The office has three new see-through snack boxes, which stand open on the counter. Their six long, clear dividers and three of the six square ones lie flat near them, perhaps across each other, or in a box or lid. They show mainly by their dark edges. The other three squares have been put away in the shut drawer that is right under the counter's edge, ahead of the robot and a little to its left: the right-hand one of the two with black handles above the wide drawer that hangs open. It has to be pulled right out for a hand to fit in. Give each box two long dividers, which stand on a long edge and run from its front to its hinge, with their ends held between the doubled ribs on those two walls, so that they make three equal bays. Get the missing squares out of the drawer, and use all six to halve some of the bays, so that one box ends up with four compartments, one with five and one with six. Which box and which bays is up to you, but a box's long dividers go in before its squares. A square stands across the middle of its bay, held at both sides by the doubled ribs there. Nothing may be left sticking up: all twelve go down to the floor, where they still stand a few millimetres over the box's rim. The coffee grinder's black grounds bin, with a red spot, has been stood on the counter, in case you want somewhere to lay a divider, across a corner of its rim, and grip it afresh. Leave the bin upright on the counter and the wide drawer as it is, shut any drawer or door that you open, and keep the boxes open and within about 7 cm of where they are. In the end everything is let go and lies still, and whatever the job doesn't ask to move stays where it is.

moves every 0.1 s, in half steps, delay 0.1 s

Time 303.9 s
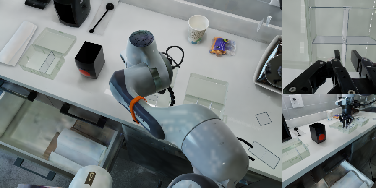C563 R498732366498600503474503404022e532632253

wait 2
R501472502
R503446500
R539436481501504502540
R576438460500510503540
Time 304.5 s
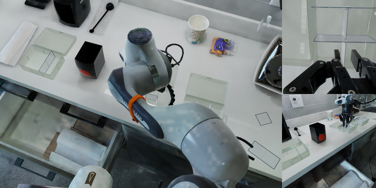C563 R499727366500600504474503404025e531632250

R621460434500514506540
R644480419500514506534
R650492414499514508526e480502392
R646496415501514510517e478504402
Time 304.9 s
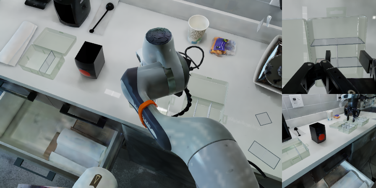C563 R520723356503600502465503406059e529630239

R642496416502514509509
R643498420502514509500
R644500422501514507500
R645502423501514507500
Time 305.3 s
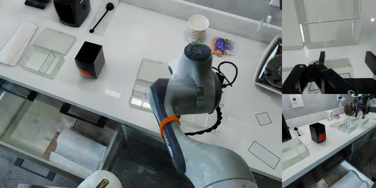C563 R544722342503600502456503410068e525631227

R648504426502514509500
R651506426502514509500e496514471
R654512426504514507500e501516480
R652516425504514507500
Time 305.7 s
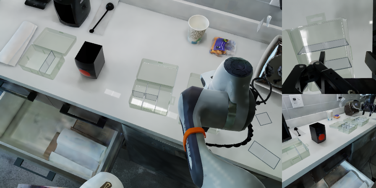C563 R567723330502600500448502415068e524632221

R652520425502514506500
R654524426502514506500
R653532429502512506500
R653538432502512506500
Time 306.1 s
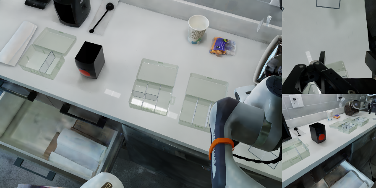C563 R590725316502600500440501420068e525634220

R640542444502510506500
R628544455504510505500
R597540471504506505500
R575536482504504505500
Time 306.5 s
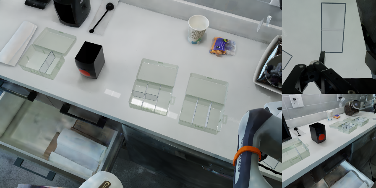C563 R609729306502600499434501425068e528638221

R546528495504500505500
R527520503504498505500
R517516507504496505500
R511514506503496503500
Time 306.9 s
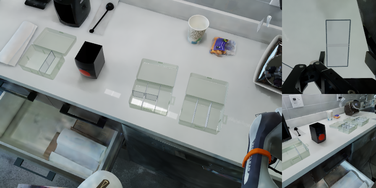C563 R613731305502600499433500426068e530641223

R510514505503496503500
R508516503503496503500
R508514503
R505510503
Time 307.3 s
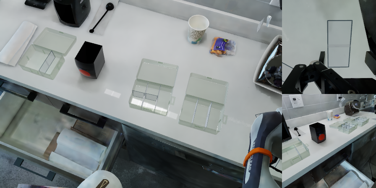C563 R614732305501600499434500425068e531642223

R504506502
hold
hold
R500496500
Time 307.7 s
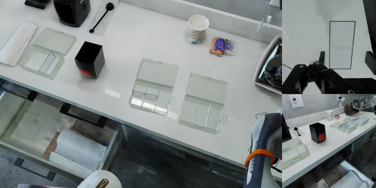C563 R615733306500600501434500425068e532644223

R497496500
R497496500
R499496498
R499496498
R499496498
R499496498
R499496498
R500520497
R503544497
R502558499
R500566503
R501556510
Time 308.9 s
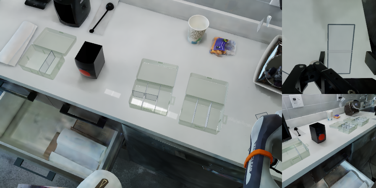C563 R615738304500600497435498424068e533645224

R502546514507502499500
R502532514509502498500
R503522513509504498500
R503518513509504498500
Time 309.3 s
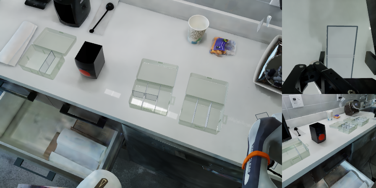C563 R615741304499600497435498424068e533646224

R503518513507504499500
R502518511507504499500
R502518511507504499500
R502518511507504499500
R499520508
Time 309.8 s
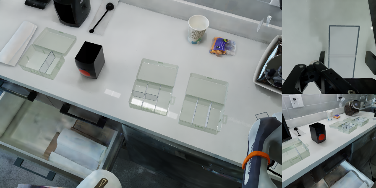C563 R616741305501600499434499425068e533646224

R497520505504502502460
R493520504504500502460
R493518504504500502460
R494510505504500502460e502510493
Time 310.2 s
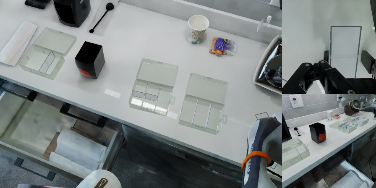C563 R616741305501600499434500425047e533646224

R495510504504500502460
R494506502503500503462e502508493
R494508502503500503471
R493510504503500503480
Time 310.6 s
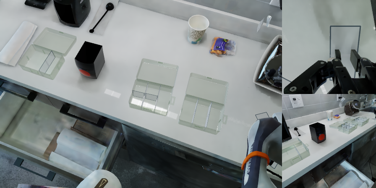C563 R616741305502600500434501425011e533646224

R491510505503498503489
R491510505
R491510505
R491510505
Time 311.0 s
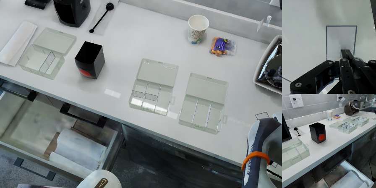C563 R616741305502600500434501425000e533646224

R493510504
R493510504
R493510504
R493510504
R493510504
R490480506
R485450508
R449420526503502503500
R415392540
R384374546496506501500
R364364545490506498500
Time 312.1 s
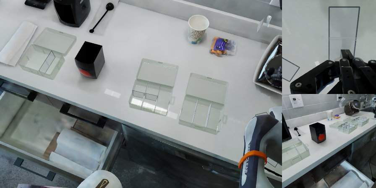C563 R607734314499600508433505426000e531645221

R351368540485506498500
R346376531479506497500
R344390528475508496500
R342402526475508496500
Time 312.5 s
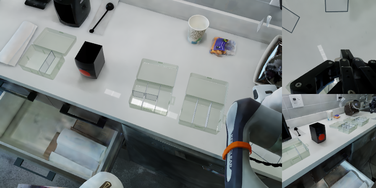C563 R587717327497599512432507427000e526638219

R341418528473508494500
R339430529473508494500e425384545
R338446533475508493500e427388550
R339456535475508493500
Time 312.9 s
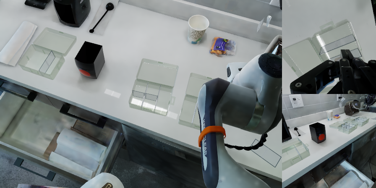C563 R563705338497599511430506429000e521629220

R337472539475508493500
R340484545478510493500
R339496550479510492500
R339506556479510492500e436408591
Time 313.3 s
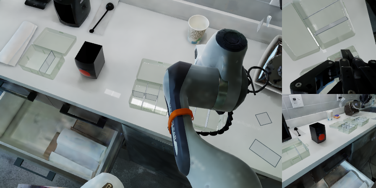C563 R539700347497600509428504431000e517622225

R337512560479508492500e430408602
R339516559478508490500
R343518561478510490500
R343520561479510489500
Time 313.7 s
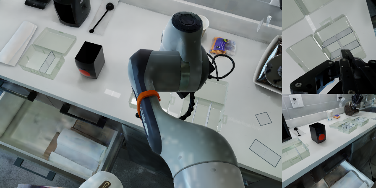C563 R514698359495599509426502433000e513615235

R344522562481510487500e399414628
R344522562481510487500e385416630
R347524562480510486500
R351524567480510483500
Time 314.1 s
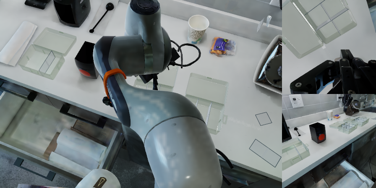C563 R489698370492599508424499435000e506608248

R354522573481510482500
R355520577483510480500
R357518580484510479500e269446625
R357514583489510478500e215458612
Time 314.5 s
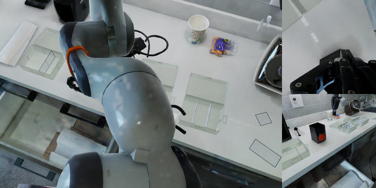C563 R464699381490599504422494438000e491602263

R366512583490508474500
R371520584491504471500
R396550567488502471500e217532586
R420568549488500474500e264546577
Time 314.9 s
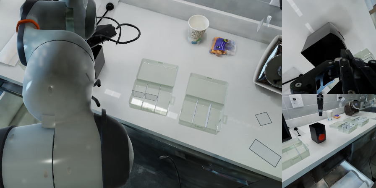C563 R443696393490599506418496443000e465599273

R456578525486498475500
R475576508487496479500
R487566498488496484500
R491556492489496488500
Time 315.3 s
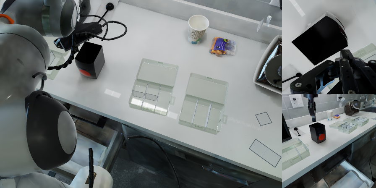C563 R439703397497600505417500444000e447601279

R491548492489496491500
R488548492491494492500
R485548492491494492500
R482548492492494491500
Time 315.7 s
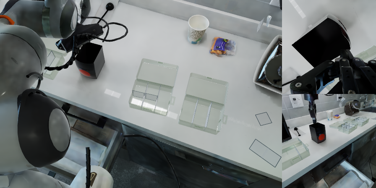C563 R440705397497600504417500444000e444602280

R482546492491496489500
R481546490491496489500
R479544489491496492500
R479542489491496492500
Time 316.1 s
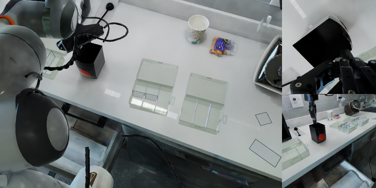C563 R440705397497600504417500444000e443603280

R479542489491496492500
R485540489492496491500
R493534492492496491500
R502524493493498492500
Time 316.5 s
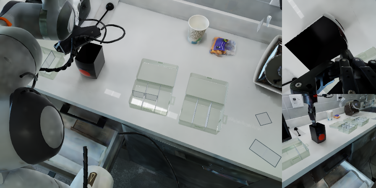C563 R437709397498600503418500442000e441604281

R506512498495500494500
R506500498
R503494500
R500492500
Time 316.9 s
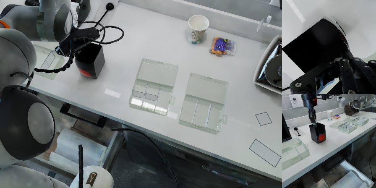C563 R438711396502600500418501442000e437606282

R499494498
R499496498
R497498497
R497498497
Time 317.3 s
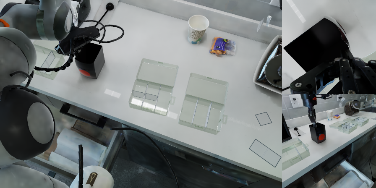C563 R438711397501600500418501442000e437606282

R497498497
R497498497
R497498497
R527498482501514502540
R558498466501528502540
R603500442501548502540
R634502422501564502540
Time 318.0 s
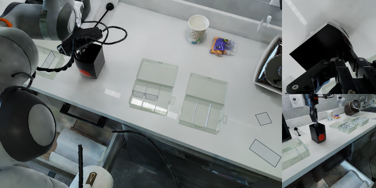C563 R446710394503600500413502451020e441604280

R632508417501566504540
R590516429502552509540e745464445
R587524429504556510531e769482440
R604528427504566507523e767498431
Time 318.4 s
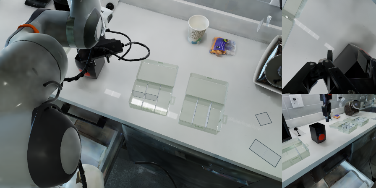C563 R465707384502600499403501476054e452599273

R643528420504580502515e759508416
R686522409503596497506e755514399
R719514398505608496500e752518380
R743508388506618495500e748522365
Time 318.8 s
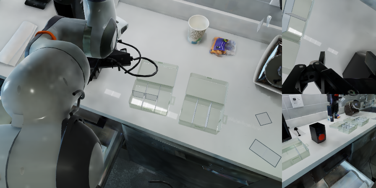C563 R475710377499600496400499497068e461597269

R756502382508624493500e741524353
R747492382509620492500e728526345
R718484394508606491500e713528345
R677478414508590488500e698530350
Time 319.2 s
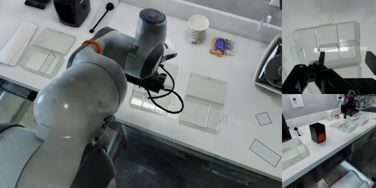C563 R513713359496600496415499552068e466596264

R659478430507584486500e688530356
R659482432507582486500e676528364
R666486432505582488500e667526375
R672492432504580489500e657522394
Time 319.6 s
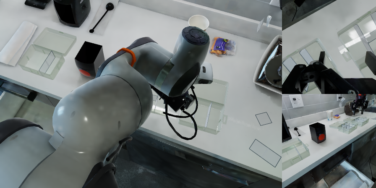C563 R535713346496600497444500583068e469596263

R677500435504580489500e644520422
R682510441502580490500e620516467
R665516451501570492500e568516544
R638512469502556490500e537520569
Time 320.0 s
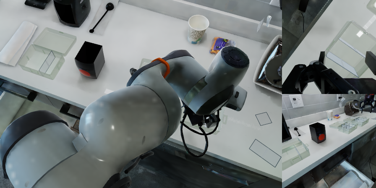C563 R558715332496600498480501598068e475597264

R642516471502558490500e504538638
R657518464502564490500e497554678
R675526451501572492500e502574711
R687536443501576492500e510596739
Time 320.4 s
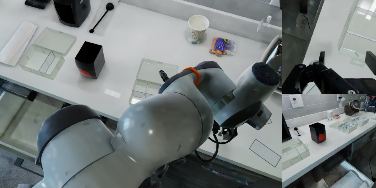C563 R576719324496600499510502599068e488601266

R691546442501576492500e515616760
R691550445499576490500e519636779
R677546454499568490500e511644788
R666540461499562490500e502650796
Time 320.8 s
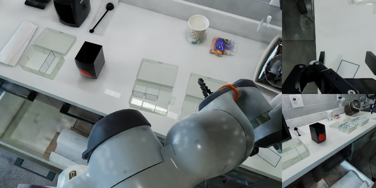C563 R599728312495600499546503589068e503607265

R635526478501550492500e479640800
R610514486501538492500e459632805
R575498498499524490500e432614807
R552484505498514491500e413598810
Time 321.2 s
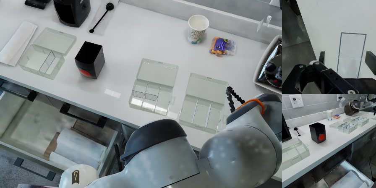C563 R613735307496600500563502578068e515615264

R536476508498508491500e400588811
R528472507498504491500e395584811
R525472507496504493500e392582810
R522474507496504493500e392582810
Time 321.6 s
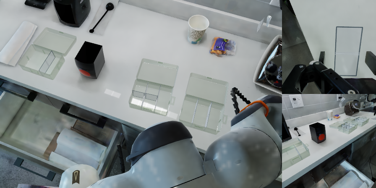C563 R616735307497600500565502576068e516616264

R517478507498502494500e392582810
R508486506e393582809
R501494502e393582809
Re392582808
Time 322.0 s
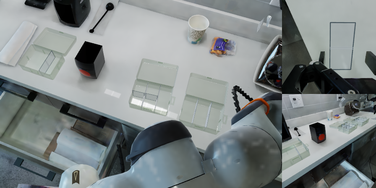C563 R618732308499600500566501576068e517616264

Re393582806
Re393582806
Re393582806
R499524498
R500550497
R502564499
R503572500e537530476
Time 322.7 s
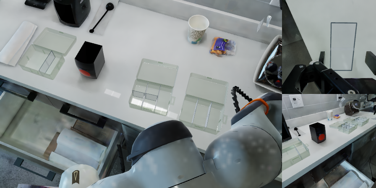C563 R617736307498600498565503576068e518617264

R505560503e533528468
R508546506505502496500
R510526505507502496500
R509514508507502496500
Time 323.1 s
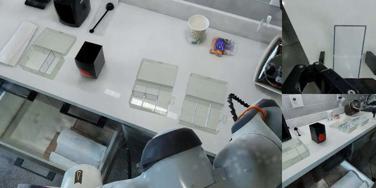C563 R617743306497600497566504575068e521620262

R508508509506500495500
R508506509506500495500
R508506509505500496500
R507508508505500496500
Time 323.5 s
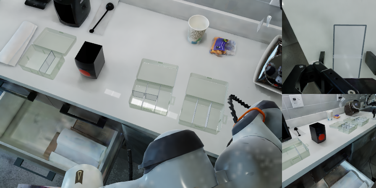C563 R617743307498600498566503575068e522621261

R504508505
R501508502
R498506501502500499460
R497502500500500500460
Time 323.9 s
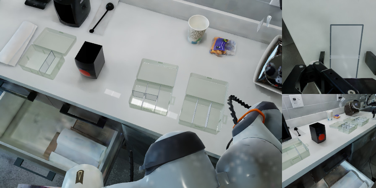C563 R618744308499600499566501575065e522621261

R497500500500500500460
R496502498500500500460
R496504498498500501460
R496504498498500501460
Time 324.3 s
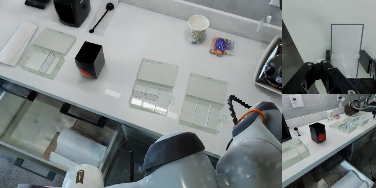C563 R619743308500600500566500575050e522621260

R496504498498500501460
R496504498
R496504498
R496504498
R496504498
R496504498
R496504498
R496504498
R496504498
R496504498
R496504498
R496504498
R496504498
R496504498
R496504498
R496504498
R496504498
R496504498
R496480498
R496456498
R496432498
R496406498e475472469
R497402500e476472463
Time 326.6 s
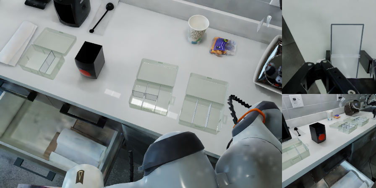C563 R618740308499600499566501575050e521620259

R502408496
R505434490
R503456492
R502470496
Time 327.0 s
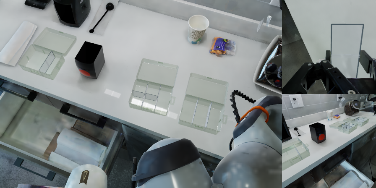C563 R618732308500600499566501575050e519617256

R503474497
R503474497
R503474497
R503476497
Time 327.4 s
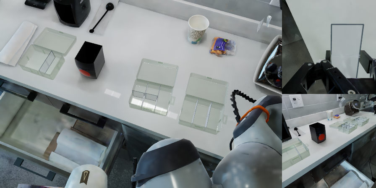C563 R618731308499600499566501575050e519617256

R503480497
R500488497
hold
hold
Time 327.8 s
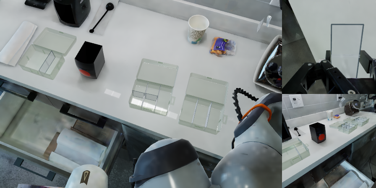C563 R618728307500600499566501575050e518617256

R498504501
R498504501
R498504501
R498504501
R498504501
R498504501
R498504501
R498504501
R498502504503498500490e502500499
R493498514504494502490e500498497
R485492529506488500490e496496495
R476484548510478502490e492494494
